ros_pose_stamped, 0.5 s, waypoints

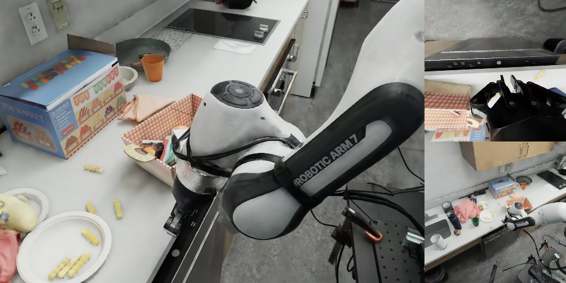R 600 73 255, 32 1 -95, 17 98 6, 25. Camera 446 450 819, 16 -75 -65, -98 -21 0
pose: {position: {x: 0.5996, y: 0.0731, z: 0.2552}, orientation: {x: 0.090, y: 0.983, z: 0.018, w: 0.161}}
gripper: {position: 0.0246}

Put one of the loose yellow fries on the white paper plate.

pose: {position: {x: 0.6315, y: 0.1437, z: 0.2622}, orientation: {x: 0.109, y: 0.987, z: -0.002, w: 0.115}}
gripper: {position: 0.0254}
